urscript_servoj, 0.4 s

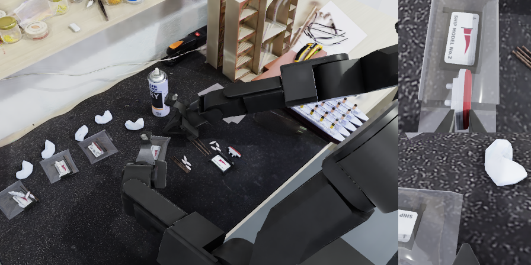R joints -46 -7 66 -37 -40 4 19, 572 147 21, 55 58 -61, 72 -69 0, 0. L joints 21 -28 -6 65 24 -52 -43, 492 273 25, 46 -48 -75, -72 -69 0, 10. Camera -66 626 920, 48 -45 -75, -69 -72 0
servoj([-0.8093, -0.1279, 1.1452, -0.6454, -0.6994, 0.0646, 0.3230]) # right
rq_move(255) # right
servoj([0.3661, -0.4933, -0.1086, 1.1408, 0.4218, -0.9073, -0.7505]) # left
rq_move(230) # left

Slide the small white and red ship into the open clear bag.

servoj([-0.8071, -0.1222, 1.1461, -0.6546, -0.6947, 0.0638, 0.3213]) # right
rq_move(241) # left
